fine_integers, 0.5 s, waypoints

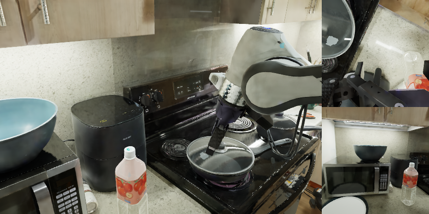R 330 -139 252, 29 -4 -96, -17 98 -10, 89. Camera 138 440 619, 50 -78 -39, -84 -54 0
33041,-13884,25169,-2676,28394,-1004,8860

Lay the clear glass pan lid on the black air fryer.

34001,-19913,23276,-1338,27295,-971,8036
